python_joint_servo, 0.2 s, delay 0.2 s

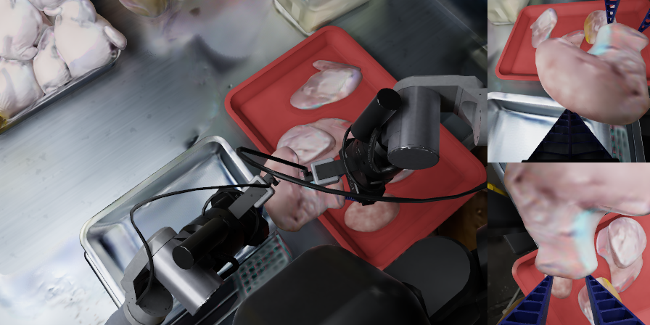R joints -62 -123 50 -143 -116 64 -114, 211 -281 198, 6 21 -98, 91 -42 -3, 45. L joints -51 21 -35 -126 53 86 92, 290 -135 191, 15 -73 -67, -99 -12 -9, 0. Camera 141 23 1026, 26 -20 -94, -61 -79 0
right.servo_j([-1.082, -2.139, 0.881, -2.489, -2.032, 1.112, -1.993])
right.gripper.move(0.045)
left.servo_j([-0.893, 0.371, -0.610, -2.206, 0.927, 1.495, 1.605])
left.gripper.move(0.000)

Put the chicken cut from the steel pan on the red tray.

right.servo_j([-1.087, -2.248, 0.977, -2.479, -2.082, 1.042, -2.152])
right.gripper.move(0.044)
left.servo_j([-0.933, 0.309, -0.690, -2.193, 0.862, 1.474, 1.530])
